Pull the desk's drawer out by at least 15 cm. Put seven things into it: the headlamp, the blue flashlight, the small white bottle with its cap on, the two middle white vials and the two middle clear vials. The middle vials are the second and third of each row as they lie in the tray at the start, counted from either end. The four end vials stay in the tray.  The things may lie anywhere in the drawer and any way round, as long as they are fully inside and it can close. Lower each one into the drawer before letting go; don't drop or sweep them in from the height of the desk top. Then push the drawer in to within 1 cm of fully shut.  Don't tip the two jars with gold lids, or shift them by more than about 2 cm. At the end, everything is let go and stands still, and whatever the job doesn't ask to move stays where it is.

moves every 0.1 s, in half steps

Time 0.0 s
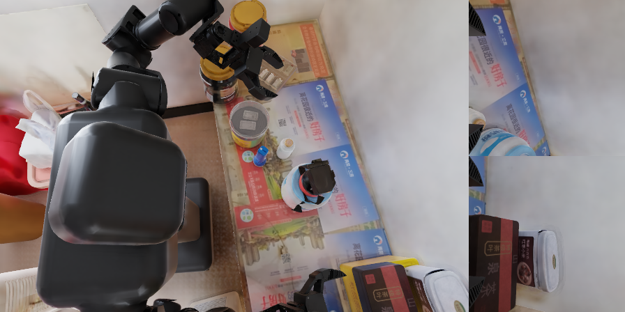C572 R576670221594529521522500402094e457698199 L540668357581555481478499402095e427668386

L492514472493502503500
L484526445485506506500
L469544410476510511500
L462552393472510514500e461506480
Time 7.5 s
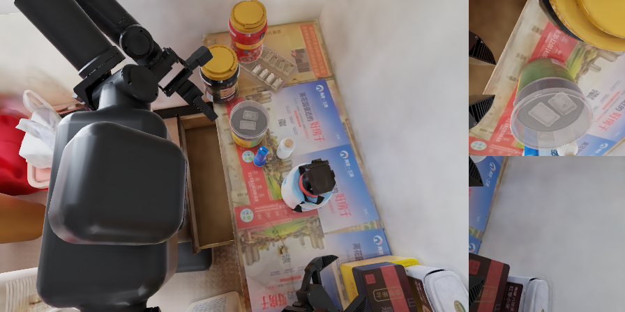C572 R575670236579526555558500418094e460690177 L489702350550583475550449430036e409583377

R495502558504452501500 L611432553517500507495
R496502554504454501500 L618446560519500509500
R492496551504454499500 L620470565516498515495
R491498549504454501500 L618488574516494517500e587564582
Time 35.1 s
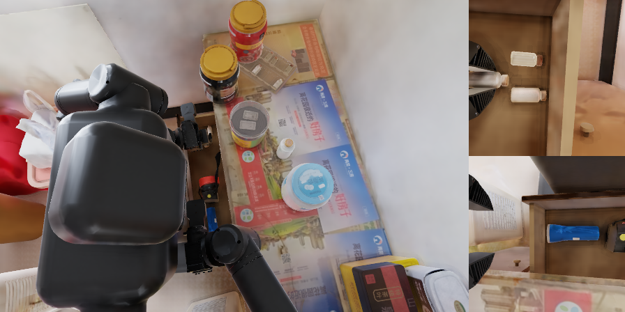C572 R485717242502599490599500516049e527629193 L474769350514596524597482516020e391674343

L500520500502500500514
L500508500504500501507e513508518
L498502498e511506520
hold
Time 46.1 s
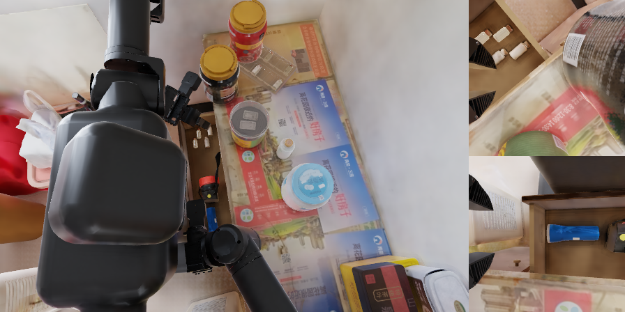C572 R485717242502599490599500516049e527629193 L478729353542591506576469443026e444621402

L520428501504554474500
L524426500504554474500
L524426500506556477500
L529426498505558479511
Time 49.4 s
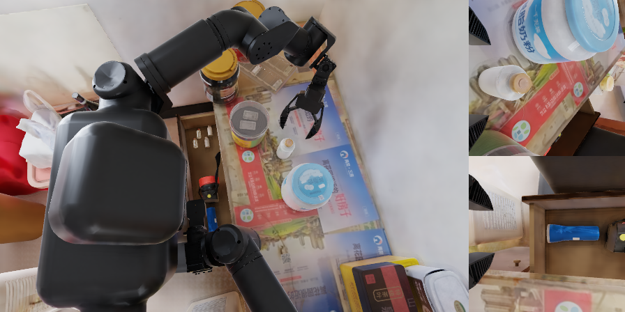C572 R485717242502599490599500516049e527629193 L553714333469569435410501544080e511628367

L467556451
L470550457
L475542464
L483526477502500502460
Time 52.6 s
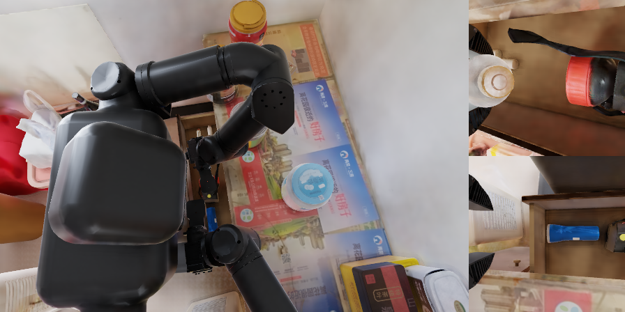C572 R485717242502599490599500516049e527629193 L472744332489592538403497478049e521618330

L494594515542512502490
L499590496530512503490
L501582494516506502490e472624508
L493578491e471594520
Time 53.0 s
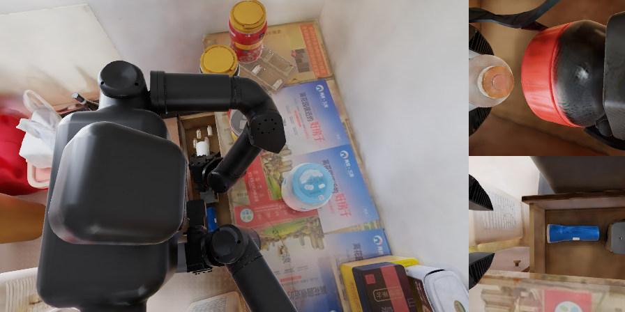C572 R485717242502599490599500516049e527629193 L473761333491583555401500485049e519648329

L494556499
L494540499
L498520500498500500514e483532532
L500508500494500499513e484526550
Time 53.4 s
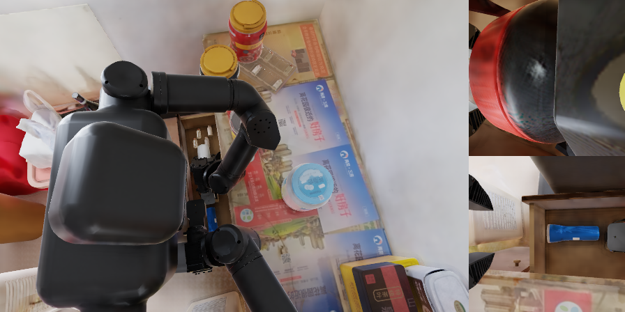C572 R485717242502599490599500516049e527629193 L473768333492584554401500485054e515656333

L494504497496496499510
L496500497
hold
hold
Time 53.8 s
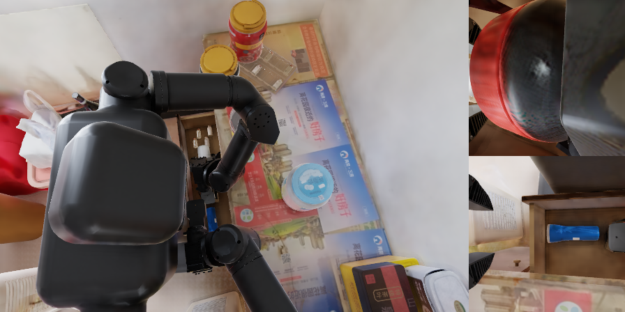C572 R485717242502599490599500516049e527629193 L472768333491584553401500484060e515657336

hold
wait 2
L500468500
L500438500
L501424518485502494500e498452597
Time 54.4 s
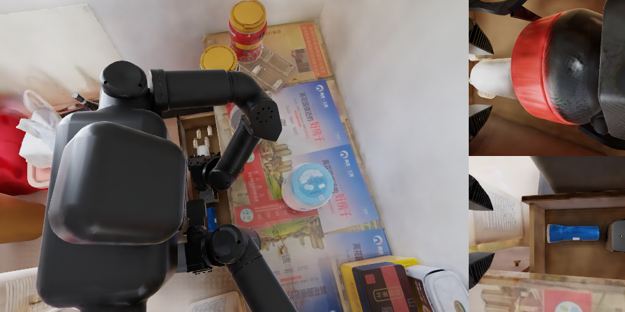C572 R485717242502599490599500516049e527629193 L472761333493585552401501484060e515652342

L498420538471506490500e477440650
L478424553468504487500
L476430553465506480500
L466442553468504481500
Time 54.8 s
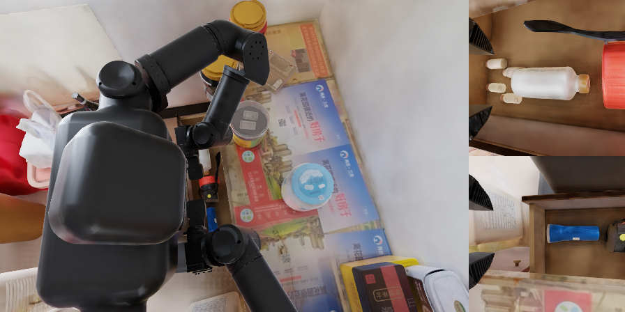C572 R485717242502599490599500516049e527629193 L469747343507595530401511488060e503640374

L463452545473502480500
L460464536479500479500
L455470532483498479500
L451476527483500479487
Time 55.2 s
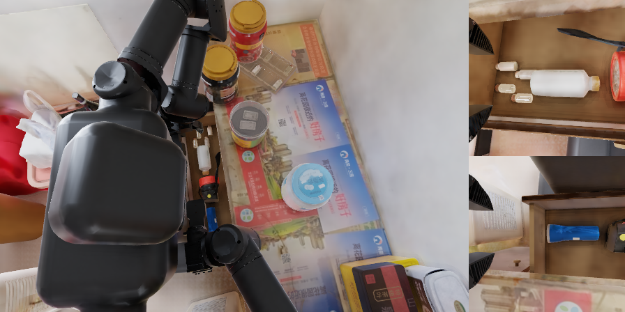C572 R485717242502599490599500516049e527629193 L463740350524596513404526487059e477631396

L448478524485500478487
L444484526486500474476
L430488534488500474482
L422500535488502474472
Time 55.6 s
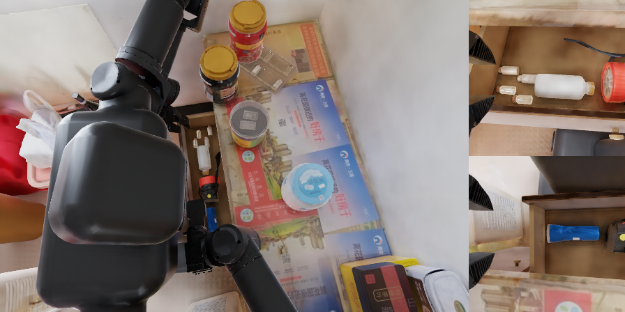C572 R485717242502599490599500516049e527629193 L455737353547588501413546483034e468627399

L421508530488504474479
L423522527490506470470
L432532520491508466479e350528516
L449546515497508467489e320514499
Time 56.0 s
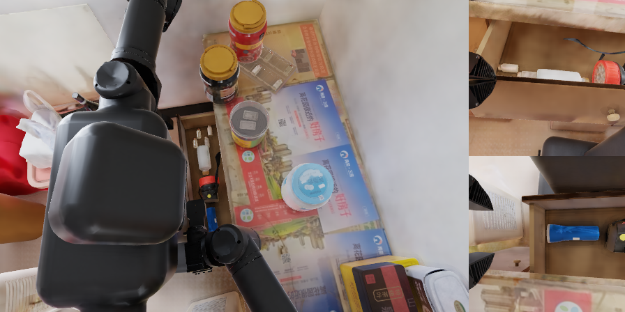C572 R485717242502599490599500516049e527629193 L443741356567574490426565483000e445634401

L466556511503508468500
L490568500507508467500
L501578496509510469500e339550429
L528560502507506479500e405542447
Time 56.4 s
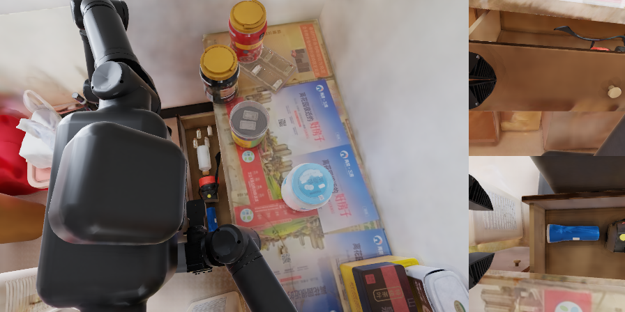C572 R485717242502599490599500516049e527629193 L440754354580558486440579489000e414641393

L544538519508500489500
L561520513503500492500
L559516511
L577508514
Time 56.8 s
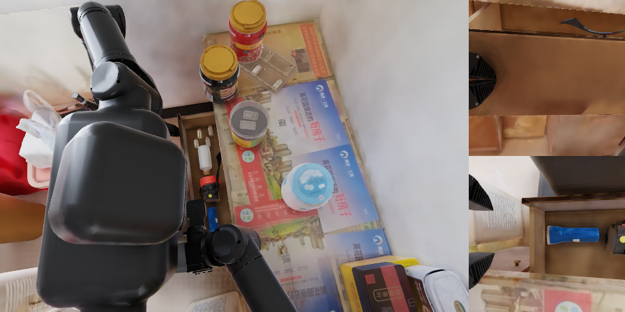C572 R485717242502599490599500516049e527629193 L449760356581558487441580490000e412644391

L605498518
L618492520501502494500
L614492519501502494500
L608492518
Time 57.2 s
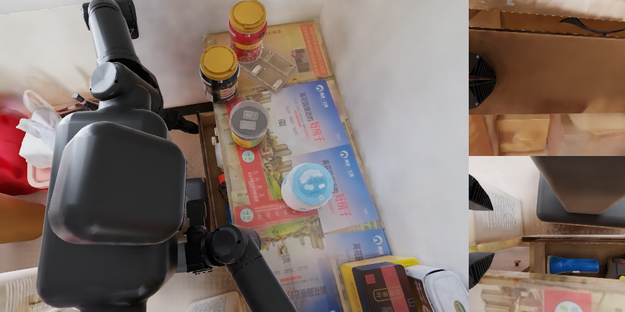C572 R485717242502599490599500516049e527629193 L469760360581557487441581490000e420644395

L608494518
L605494518
L599492517
L575492513
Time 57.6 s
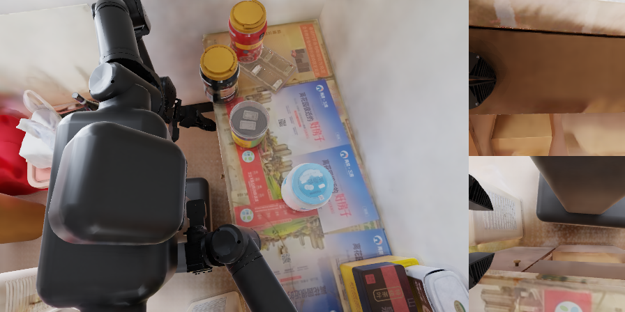C572 R485717242502599490599500516049e527629193 L486760363581557487442581491000e425644397

L555492510
L528494504
L514496502
L508496501
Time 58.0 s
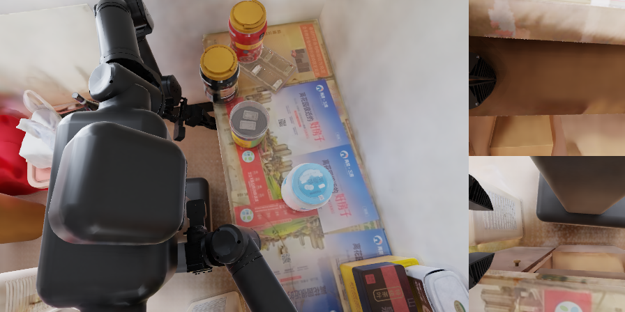C572 R485717242502599490599500516049e527629193 L491760363582556487443581491000e427644397

L508496501
L508496501
L508496503
L506496503
L506498501
L504498501
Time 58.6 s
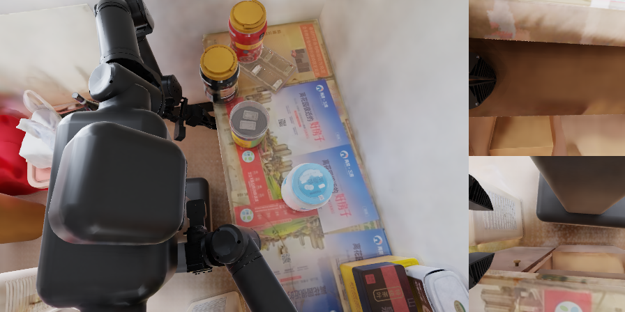C572 R485717242502599490599500516049e527629193 L491759364582556487443582491000e427644397

hold
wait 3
L480496497
L458494494
L431498490499500504520
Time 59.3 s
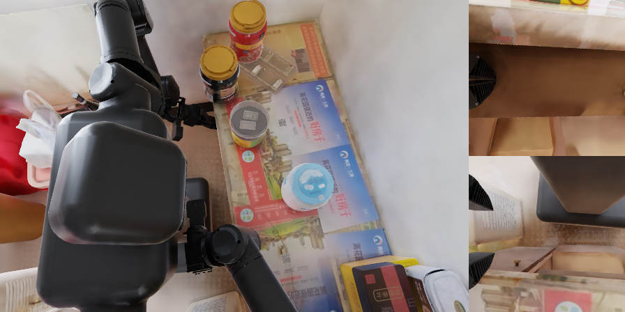C572 R485717242502599490599500516049e527629193 L488757363583554487445583491002e426643398

L413498485499500504520
L421500486499500504536
L433502488499500506527
L460504494499500506517
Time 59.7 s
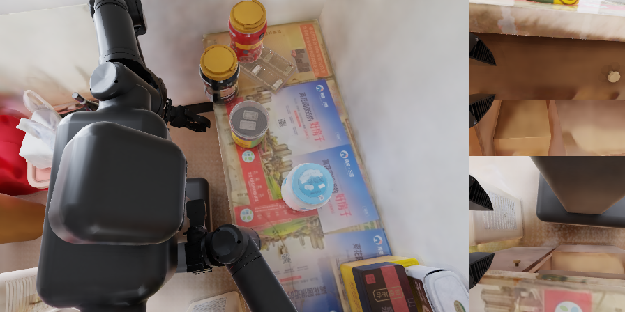C572 R485717242502599490599500516049e527629193 L477756361583554487445583491037e424642397

L478506497499500504506
L488504498
L488504498
L488504498
L488504498
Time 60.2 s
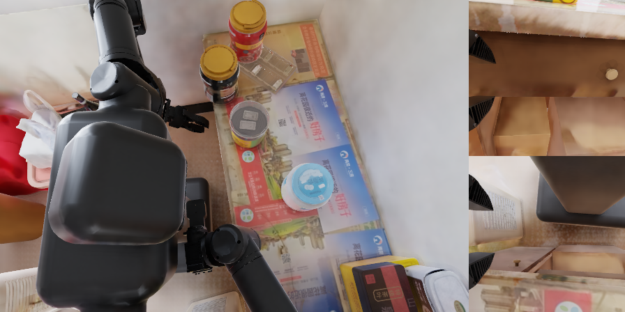C572 R485717242502599490599500516049e527629193 L476756361583554487444583491040e424642397

L490504499
L494504499
L496502501
hold
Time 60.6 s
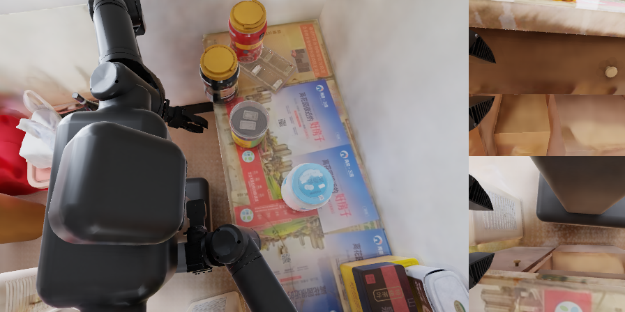C572 R485717242502599490599500516049e527629193 L475757361582555487444582491040e424642397

hold
hold
hold
hold
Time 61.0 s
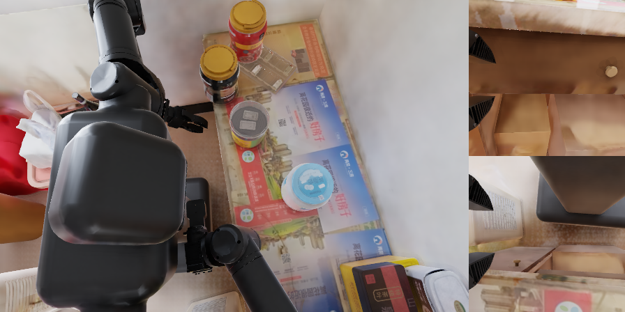C572 R485717242502599490599500516049e527629193 L474757361582555487444582491040e424642397

hold
hold
hold
hold
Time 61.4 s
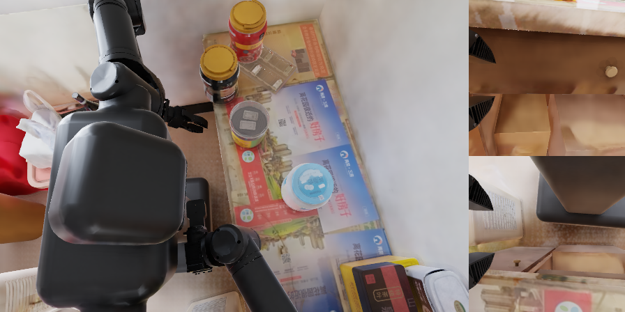C572 R485717242502599490599500516049e527629193 L474757361582555487444582491040e424642397

hold
hold
hold
hold
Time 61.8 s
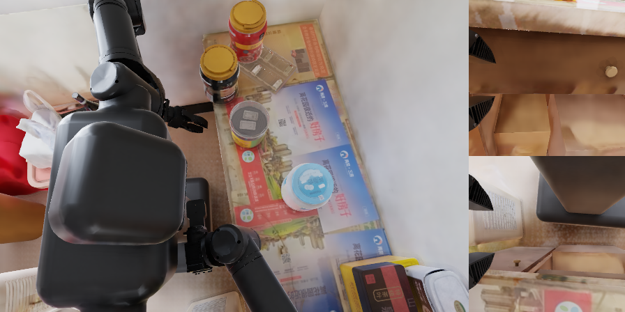C572 R485717242502599490599500516049e527629193 L474757361582555487444582491040e424642397

done
